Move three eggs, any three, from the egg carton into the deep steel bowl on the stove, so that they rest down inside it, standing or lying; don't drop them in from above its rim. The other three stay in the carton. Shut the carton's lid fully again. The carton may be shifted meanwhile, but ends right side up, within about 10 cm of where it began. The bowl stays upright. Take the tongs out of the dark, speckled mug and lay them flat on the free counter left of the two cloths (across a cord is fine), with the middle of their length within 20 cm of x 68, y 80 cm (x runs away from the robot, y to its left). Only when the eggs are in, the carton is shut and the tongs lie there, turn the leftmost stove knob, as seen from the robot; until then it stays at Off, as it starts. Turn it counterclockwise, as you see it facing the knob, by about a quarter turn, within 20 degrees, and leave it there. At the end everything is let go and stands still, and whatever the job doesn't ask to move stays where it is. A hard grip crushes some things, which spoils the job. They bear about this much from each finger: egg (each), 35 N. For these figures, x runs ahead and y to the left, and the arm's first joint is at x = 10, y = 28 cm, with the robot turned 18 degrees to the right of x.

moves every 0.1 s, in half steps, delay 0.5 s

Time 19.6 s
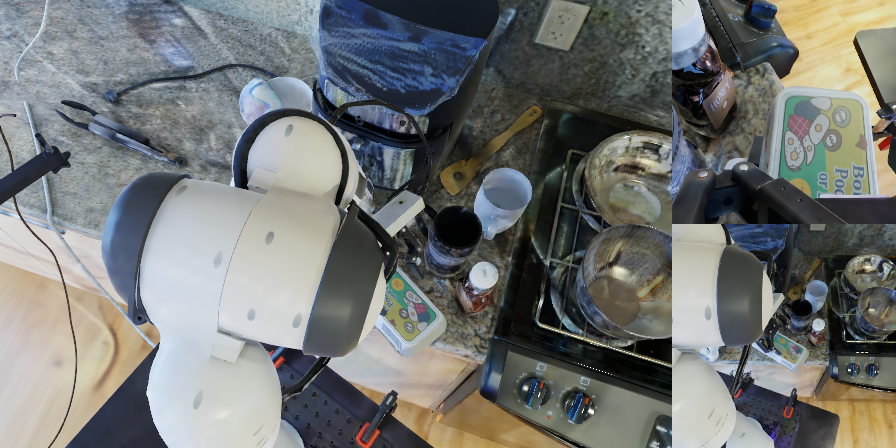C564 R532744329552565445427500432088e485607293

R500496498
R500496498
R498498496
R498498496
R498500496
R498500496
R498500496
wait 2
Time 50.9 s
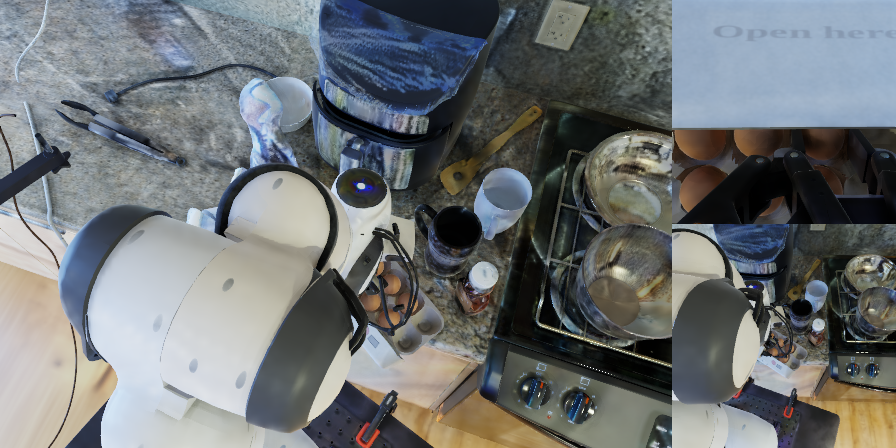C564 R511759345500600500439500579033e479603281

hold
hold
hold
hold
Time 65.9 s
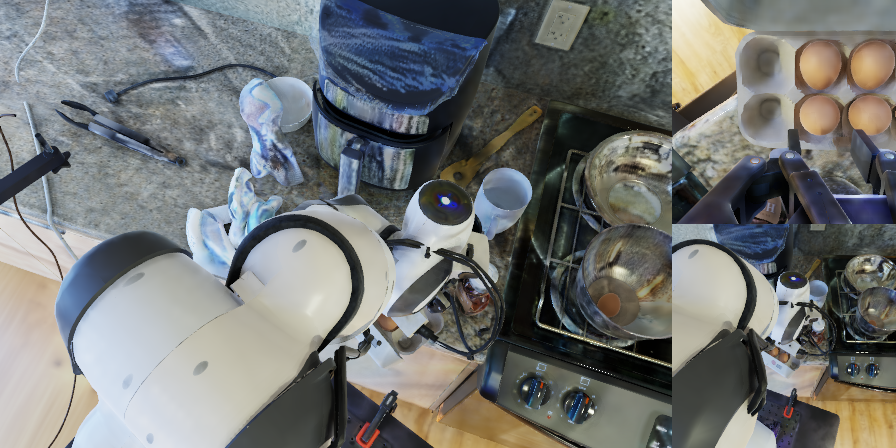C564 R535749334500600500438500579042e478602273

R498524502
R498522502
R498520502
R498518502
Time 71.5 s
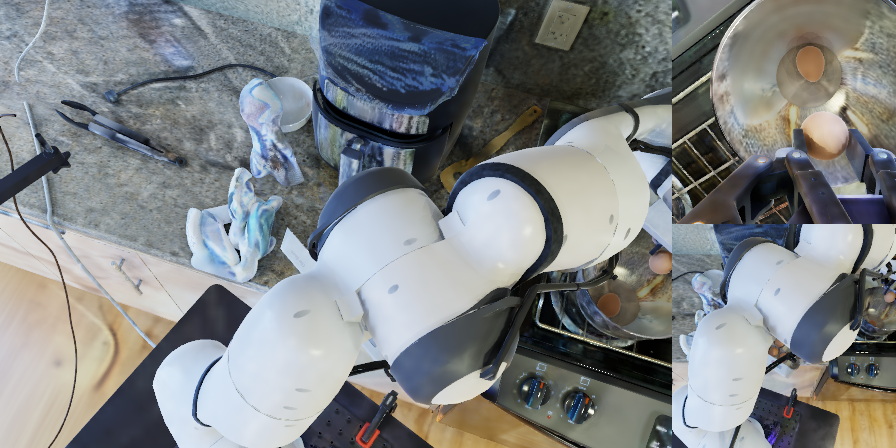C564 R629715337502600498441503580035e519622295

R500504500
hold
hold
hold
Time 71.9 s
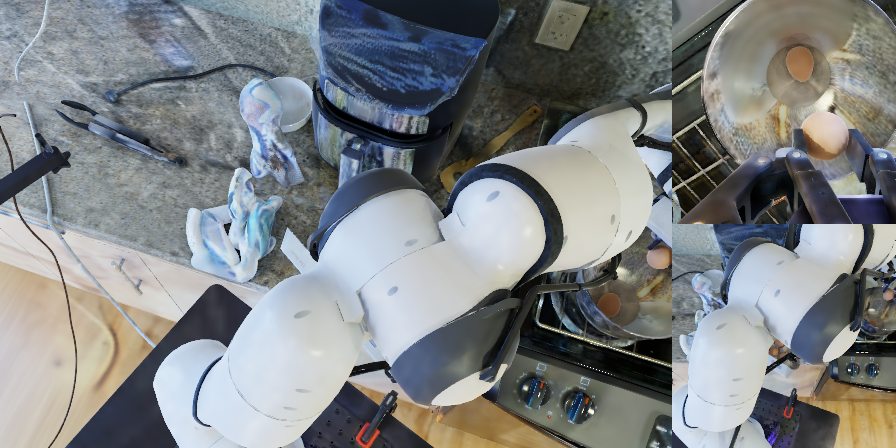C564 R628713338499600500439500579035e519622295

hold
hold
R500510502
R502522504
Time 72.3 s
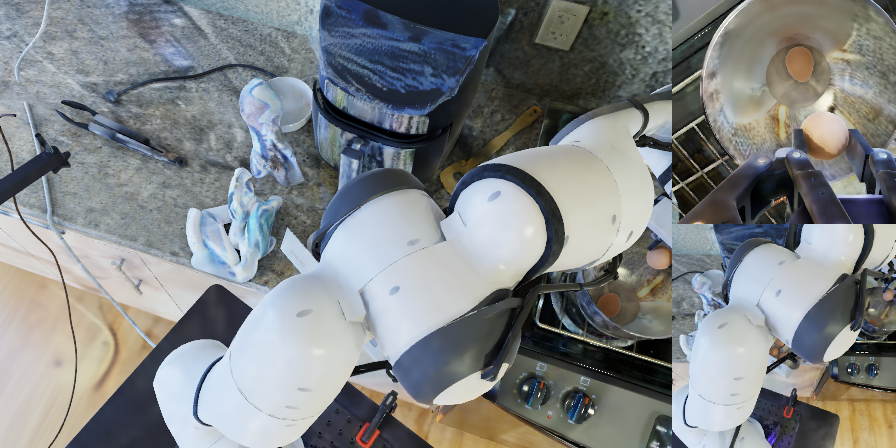C564 R628714338499600500439499579035e519623295

R503554510
R505582516
R509610519
R507628518
R503630514
R501626510
R500594506
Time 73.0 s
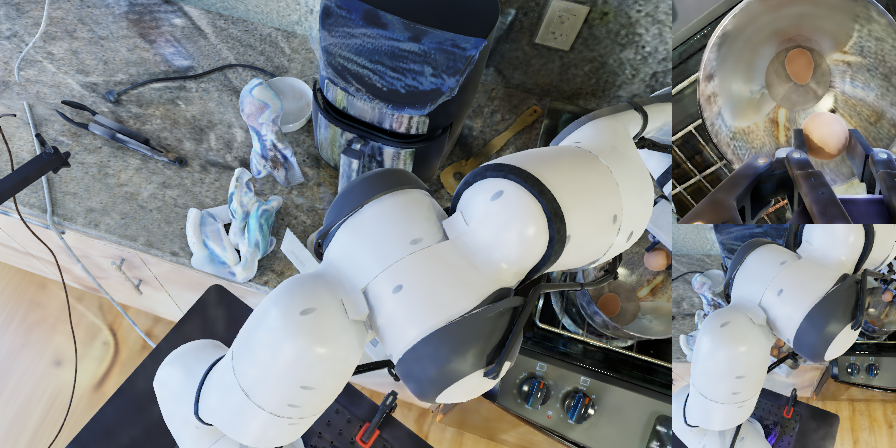C564 R628718338498600500439499579035e521625296

R498566504
R498540504
R498526504
R496516504
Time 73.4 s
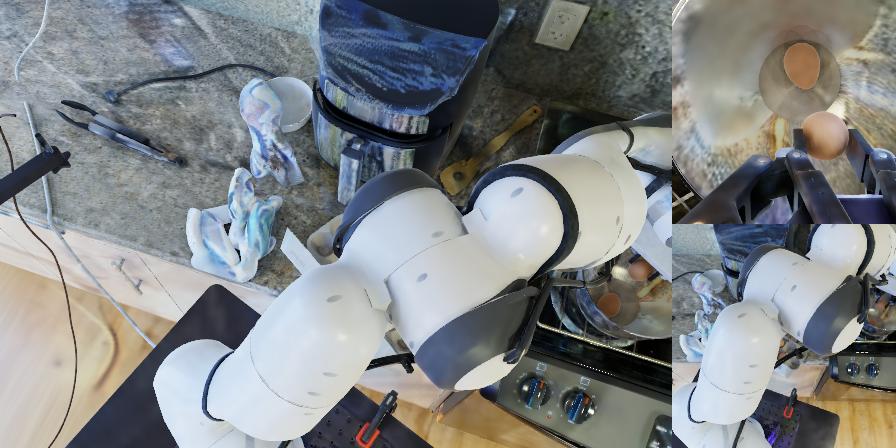C564 R629737340498600499439500580035e525630299

R496512504
R496510504504500496507
R496508504504500496507
R496506504504500496505
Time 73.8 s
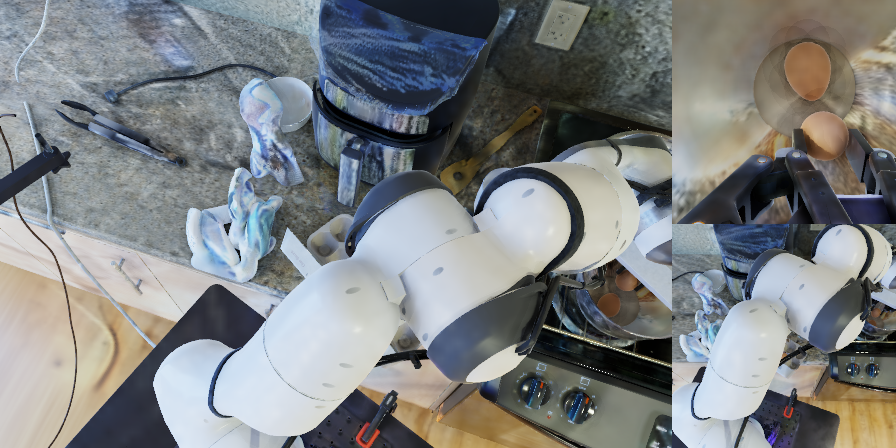C564 R630746340498600498440500580035e528634301

R494506504
R494506504
R492504501
R492500501
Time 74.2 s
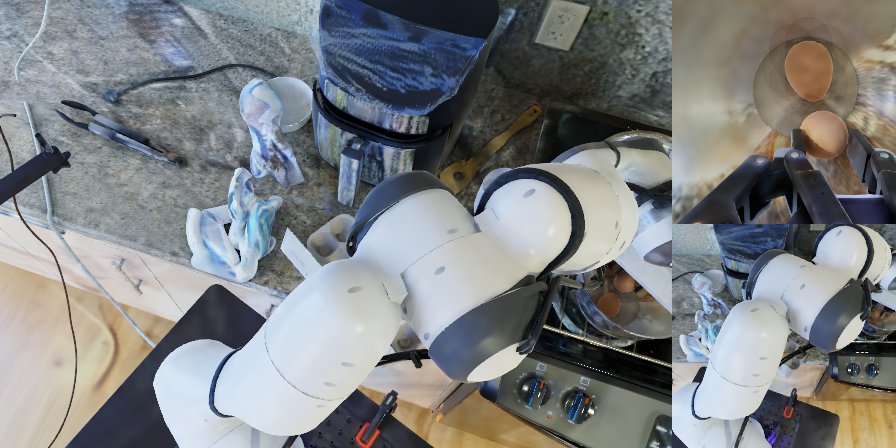C564 R630747340499600498440501580042e528634301

R494496500
R494492500
R496492500
R498494500
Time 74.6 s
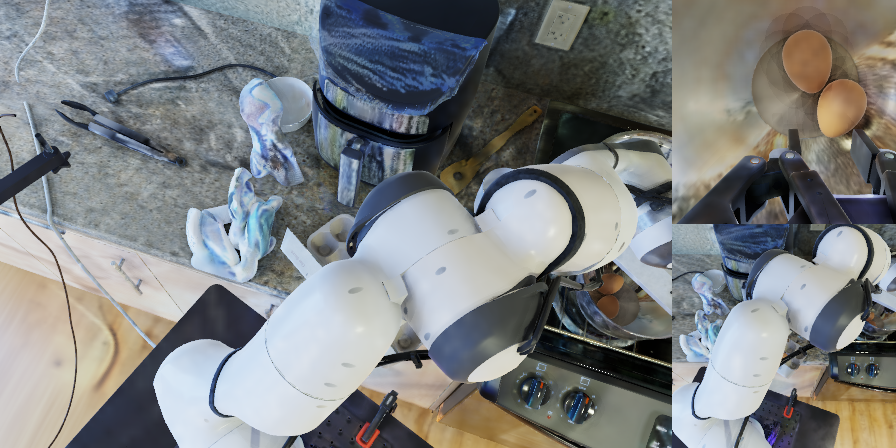C564 R630748341500600499440501580042e528634301

hold
hold
R500504498
R500504498
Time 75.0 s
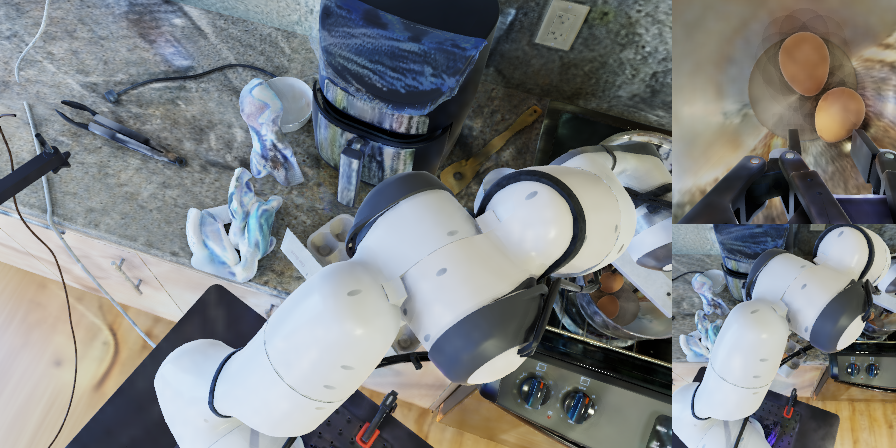C564 R629748341500600500440500580042e527633301

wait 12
R504492500
R504482500
R504448500
R502416500
R494368500
R484332495
R438352492
R394386491494500504500
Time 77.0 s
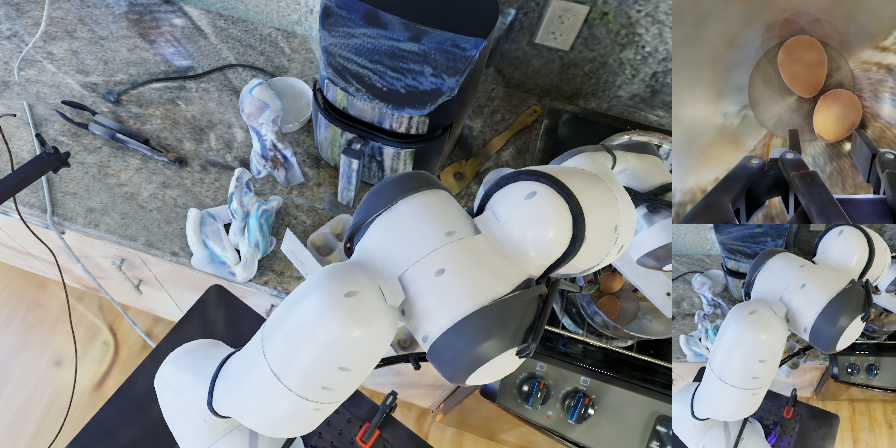C564 R630747341501600500440500580042e526632300

R340438490492502503500
R300474489492504503500
R278492487494504502500
R274494485496504500500
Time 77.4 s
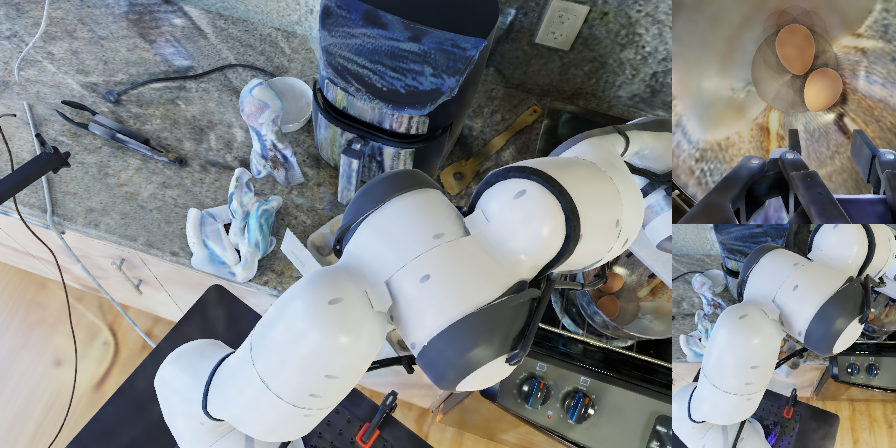C564 R630728342501600503439498579042e521626297

R273494483
R275490481496504496500
R279490481498504494500
R281490482498504494500
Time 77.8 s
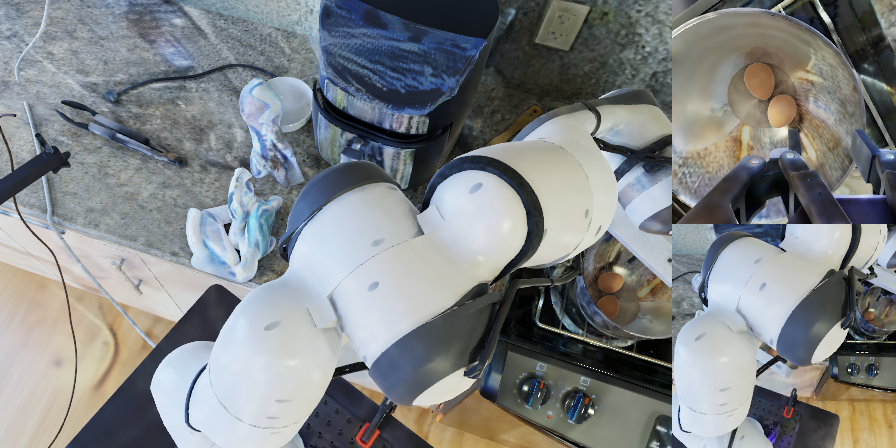C564 R609721344498600501438498578042e508615291

R287492482498506494500
R293492480498506494500
R319514482500506494500
R343536482501506492500
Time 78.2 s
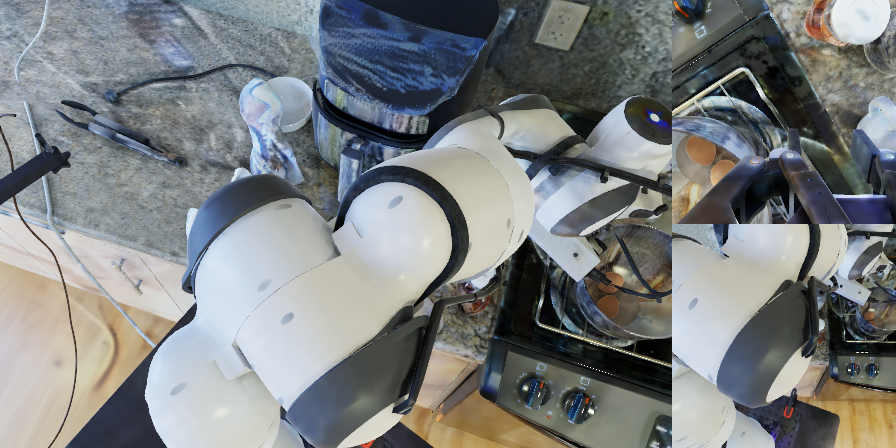C564 R578721345497600500438498578042e491606281

R387576481500506494500
R419608485500506494500
R449614489500506496500
R464610494498506498500
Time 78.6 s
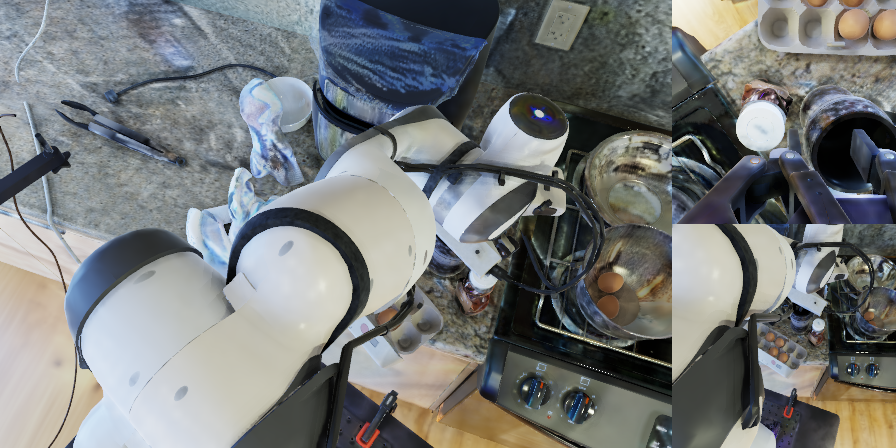C564 R547721346497600499438498578042e476602270

R478584501
R486562505
R491534507
R495516508
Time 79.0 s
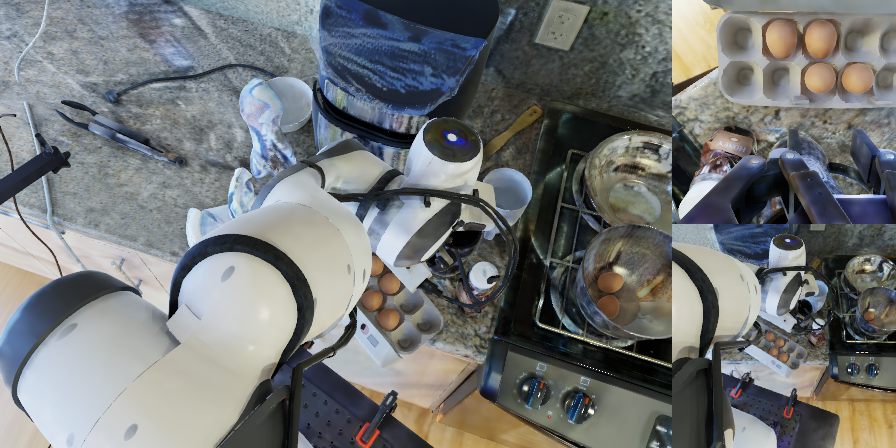C564 R532734343499600501438499578042e472602266

R497504508
R498500506
R498500506
R498500506
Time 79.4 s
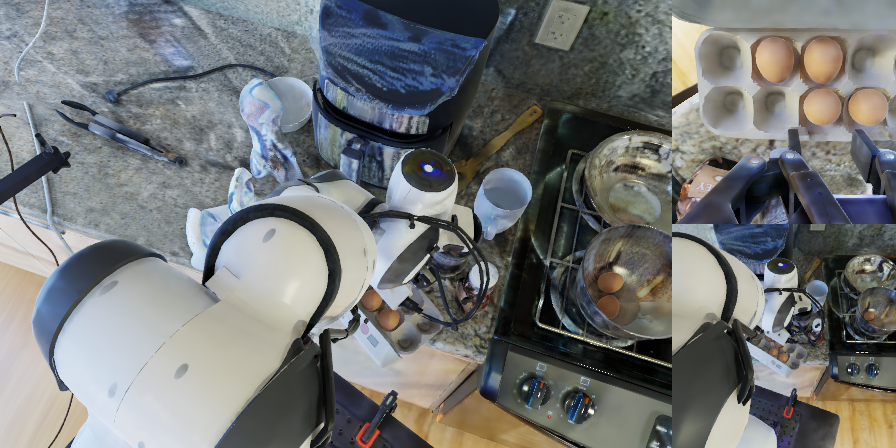C564 R529745342499600500438499578042e475602272

hold
hold
hold
hold
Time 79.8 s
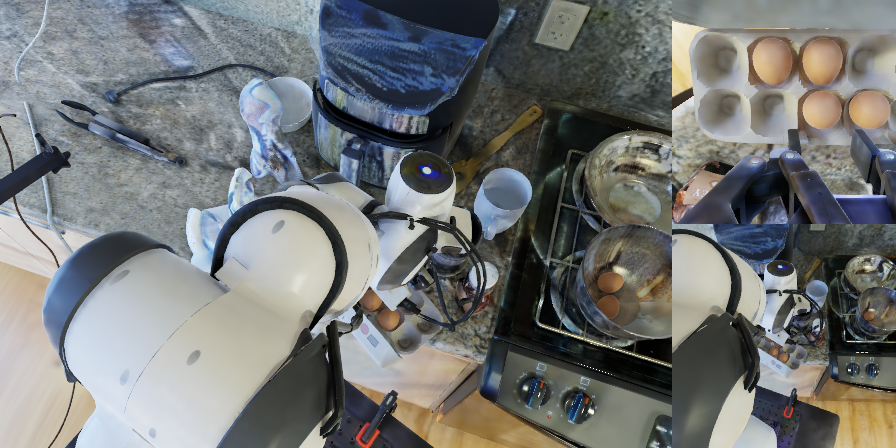C564 R529745343499600500439499579042e476602273

hold
hold
hold
hold
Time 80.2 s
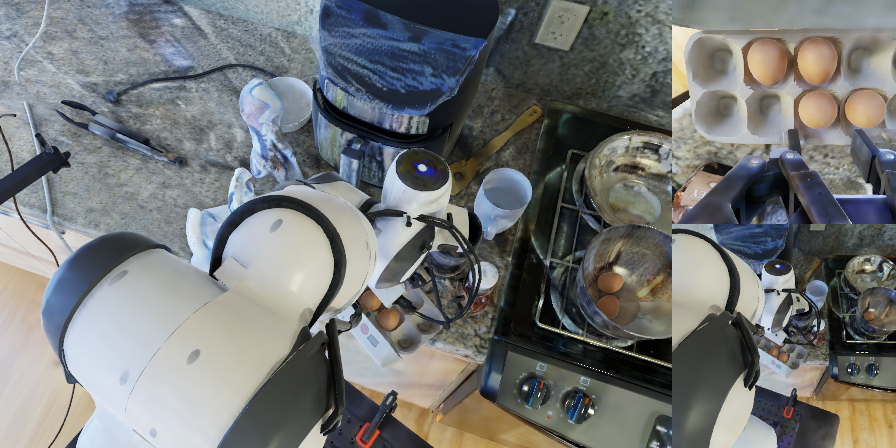C564 R528745343500600500440500580042e476602273

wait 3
R498512498500498500500
R494524498
R492538497502496500500
R490546495
R490544493
R490538493
R492532493
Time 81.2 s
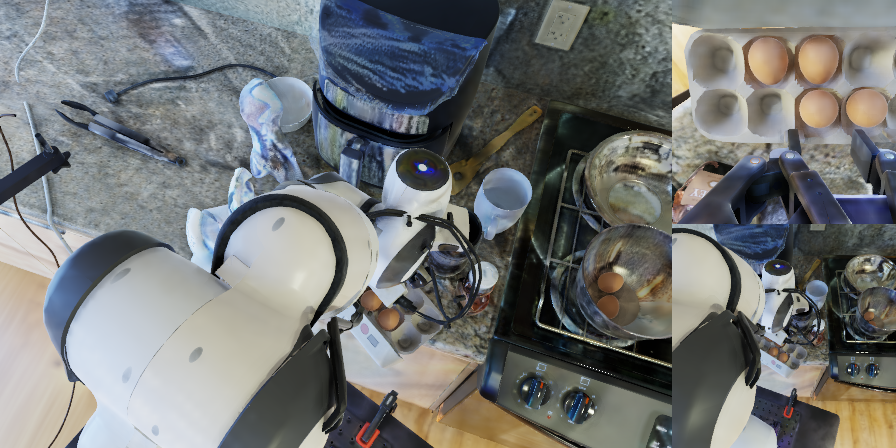C564 R529746344500600500439500580042e477602274

R494526496
R494520496
R494518494
R494518494
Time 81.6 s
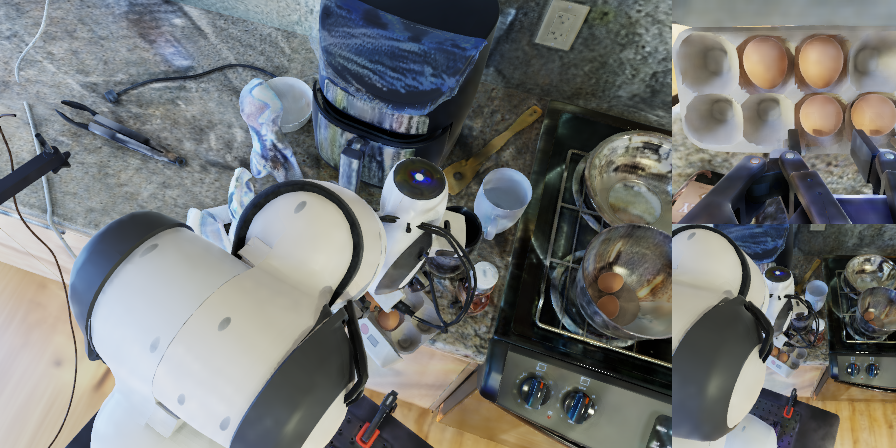C564 R528752344500600500439500580042e480603278

R494514494
R494512494
R494510494
R496506494
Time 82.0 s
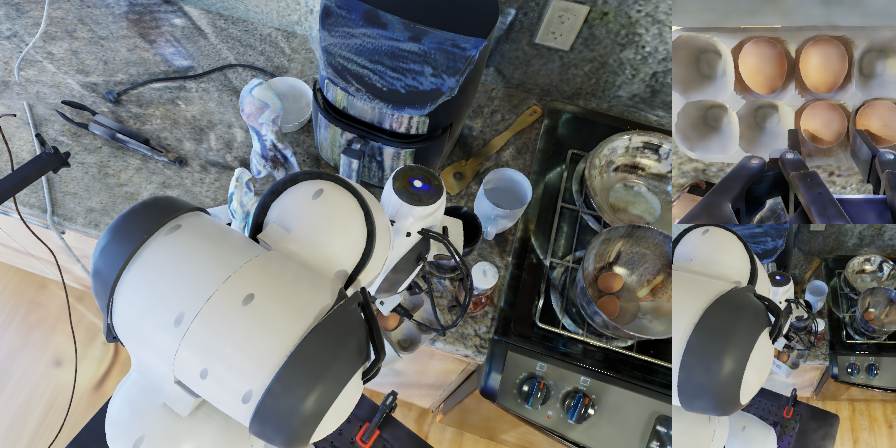C564 R528756344500600500439500579042e483604281

R496504494
R494502494
R494502496
R494502496
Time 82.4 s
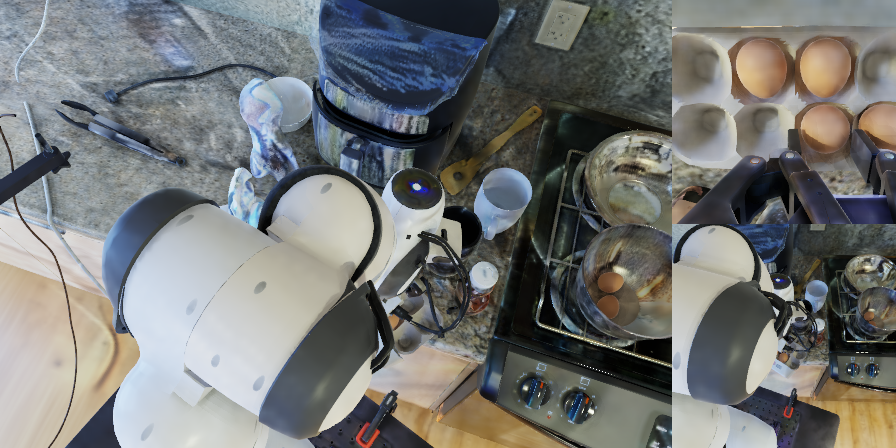C564 R528757344500600500439500579042e484604283

R494502496
R494502494
R494500494
R494500496
R496498498
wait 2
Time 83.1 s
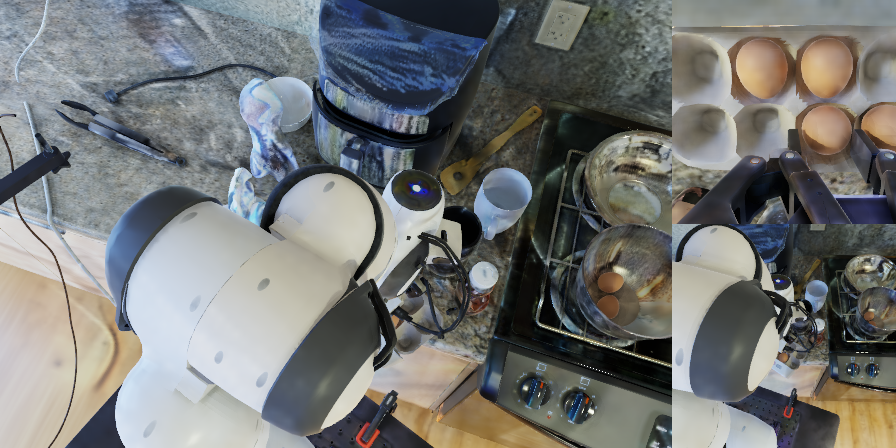C564 R528758344500600500439500579042e485604283

R500496500
R500496500
R500496500
R500496500
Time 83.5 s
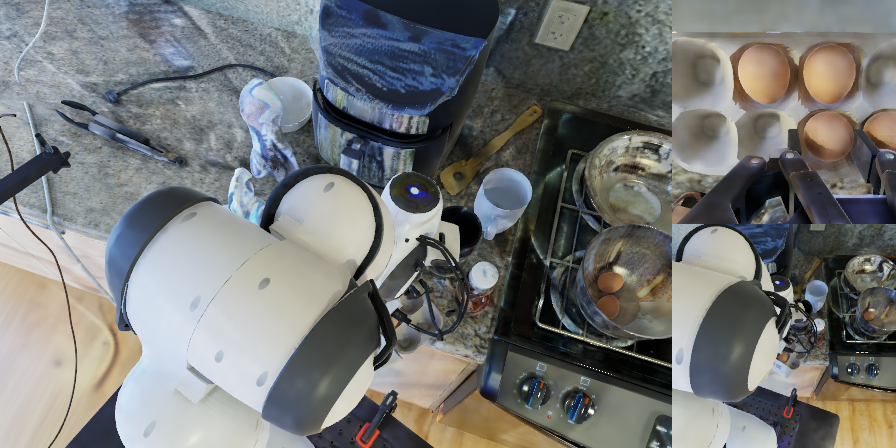C564 R527758343500600500438500579042e484604283

hold
hold
hold
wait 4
R500500502500500502493
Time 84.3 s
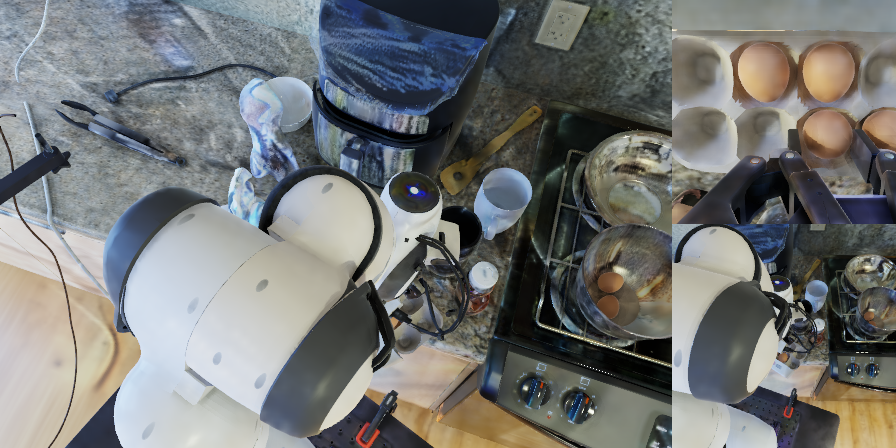C564 R527758343500600500438500578042e484604283

R500500504500500500493
R500500504500500500495
hold
hold
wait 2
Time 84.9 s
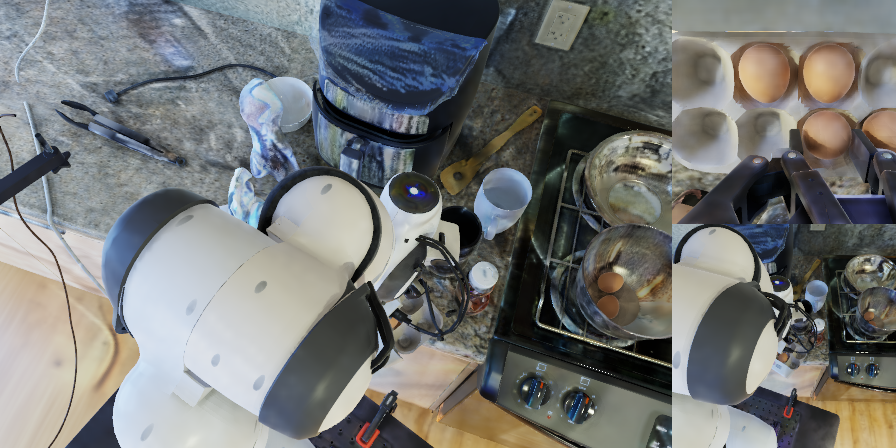C564 R527758343500600500438500578036e484604283

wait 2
R500492502
R500484502
R502460504
R502438502
R508402501
R512374499
R520342497
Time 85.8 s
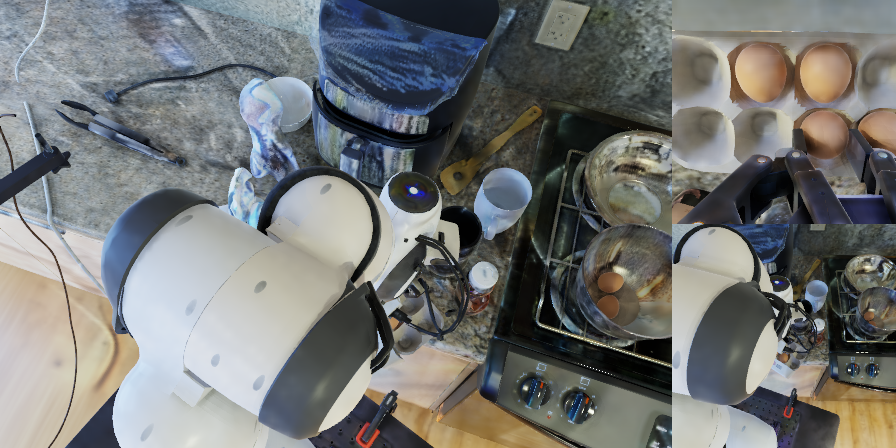C564 R527757343500600501438500578036e483604282

R527320492
R545326489
R563340484
R599386480
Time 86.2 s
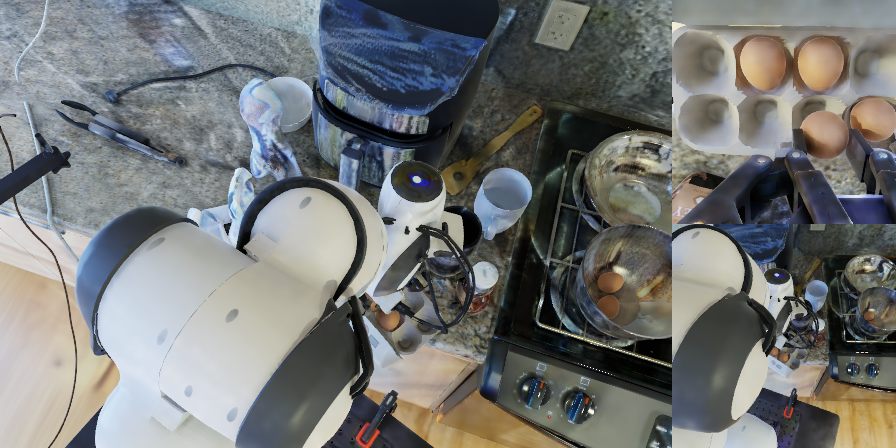C564 R529748344500600500438500578036e478603275

R632426479
R666466479494500504500
R690494480492500503500
R704510481490500503500
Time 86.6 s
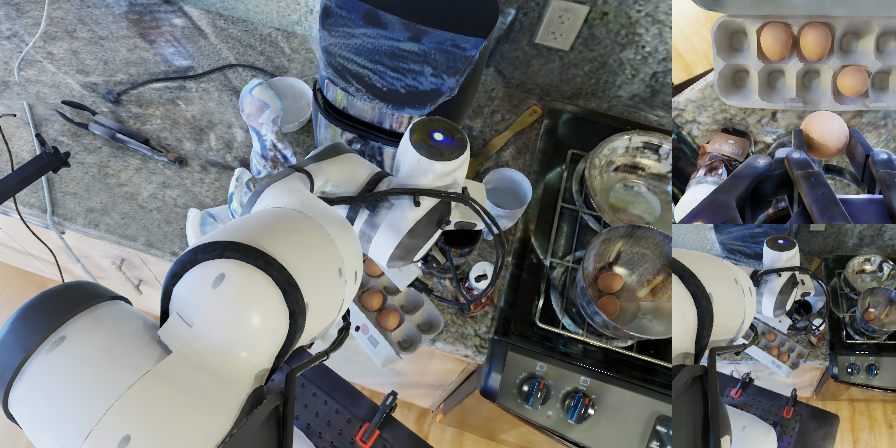C564 R534723344501600501438500578036e469602262

R712518484490498503500
R711518486490498503500
R711516490492498503500
R709514494494498506500
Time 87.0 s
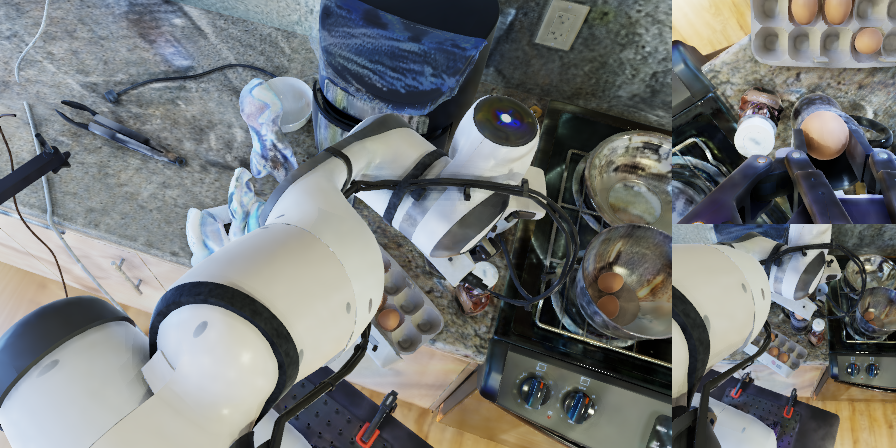C564 R552711341501600505438497579036e471602262

R709514494494498506500
R707514494494500506500
R705516493496500504500
R681518496496500504500
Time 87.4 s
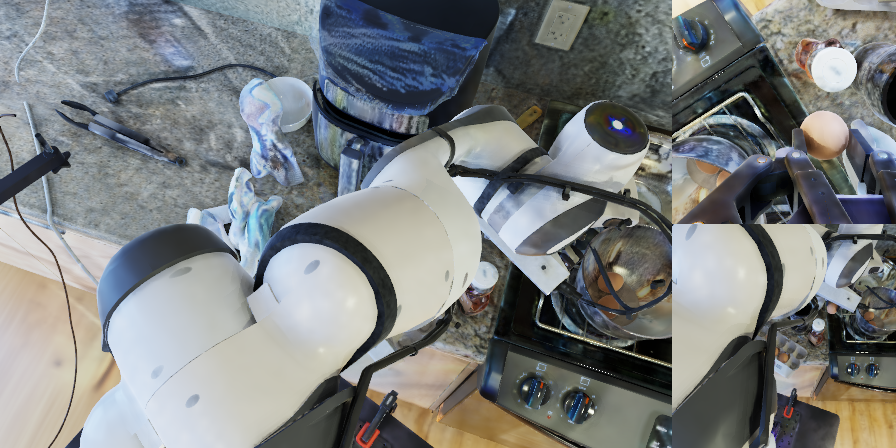C564 R581712338502600503438499579036e486604275

R659518496496498504500
R618518498496498506500
R590514500498498506500
R558512502
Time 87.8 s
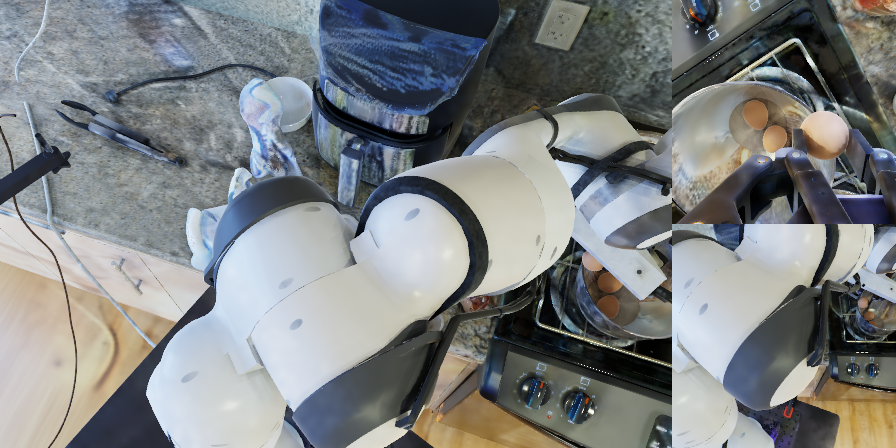C564 R612712336502600502439500579035e504612287

R536510500
R520510499
R512510497
R510510495
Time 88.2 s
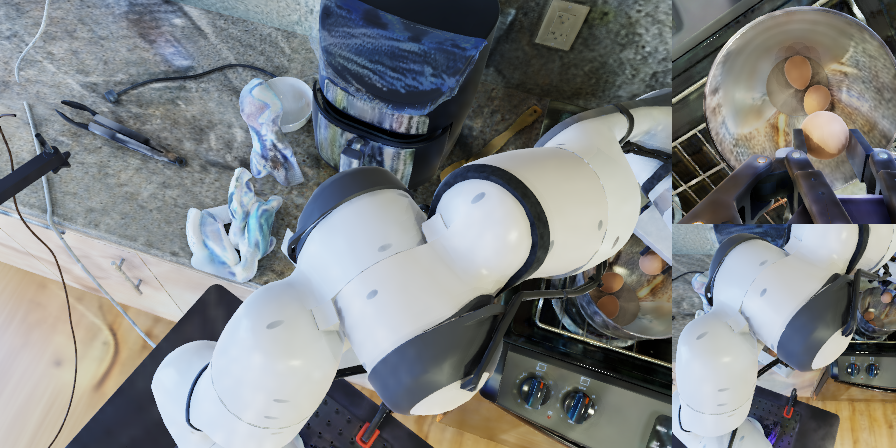C564 R627713335501600500438500579035e515619293

R509510493
R508510495
R508508497
R504506500
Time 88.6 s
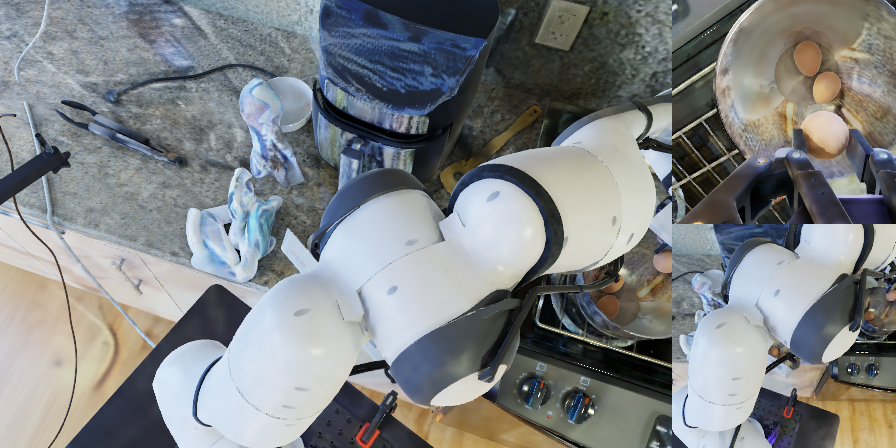C564 R630713336501600500438500578035e519623295

hold
hold
R498496502
R498496500
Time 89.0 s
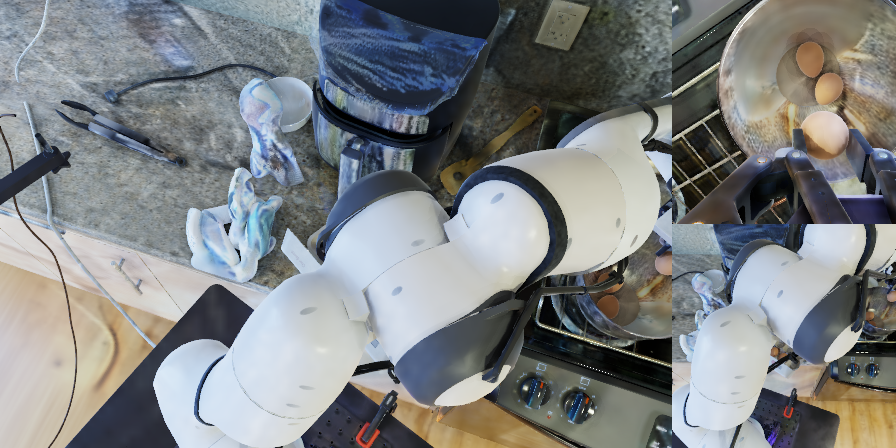C564 R631714335499600500438500578035e520623295

hold
hold
hold
hold
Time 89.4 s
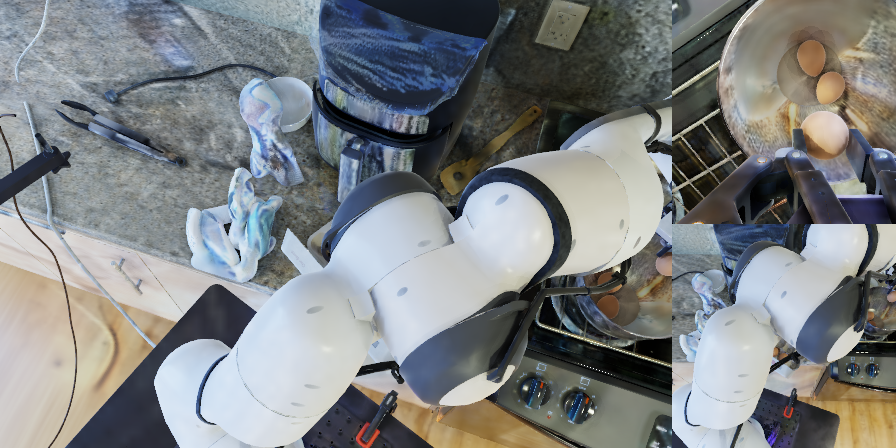C564 R631714336499600500438499578035e521624295

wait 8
R498510496
R498522496
R503556492
R509584491
R515614491
R518632495
R516636499
R516632503
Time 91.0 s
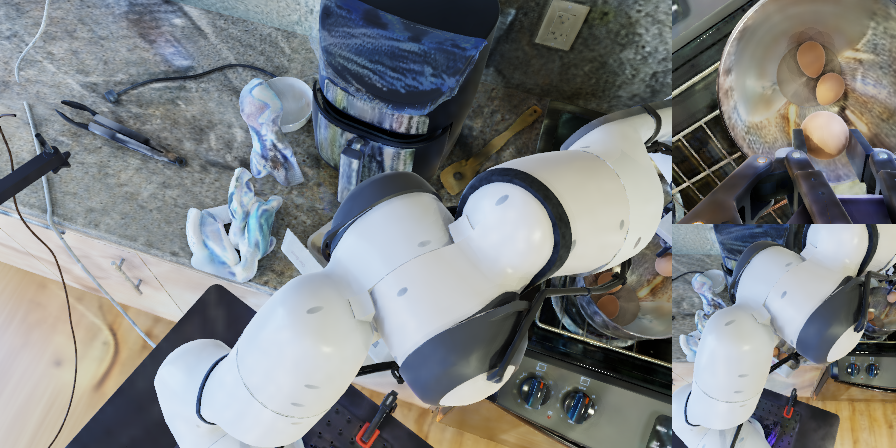C564 R631717334498600500438499579035e522625295

R514602505
R514574507502498494500
R514548507502498494500
R512534507502498494500
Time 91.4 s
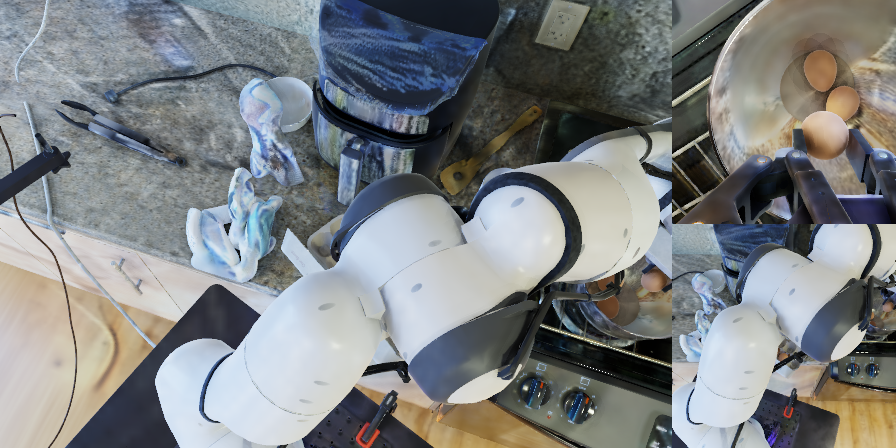C564 R631732333497600499439499579035e524628296

R512524507
R512522507
R512518507502498496506
R512516507502498496506
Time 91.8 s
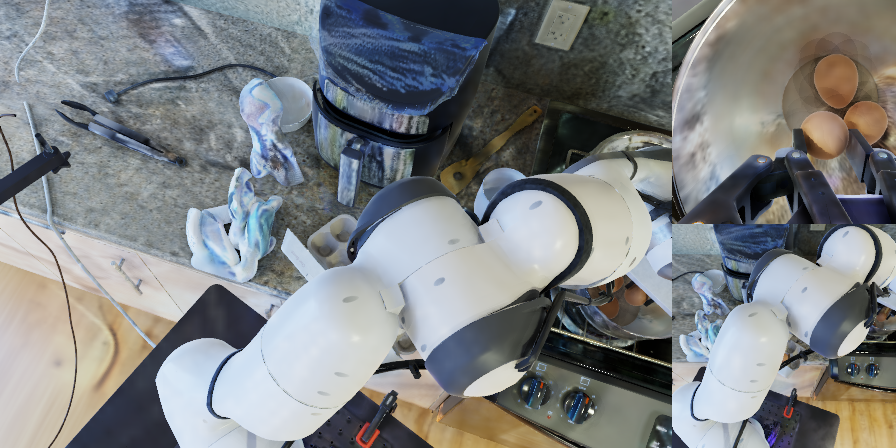C564 R631745333498600499439499579035e528632298

R512514505502498496506
R512514505
R512514505
R510514505
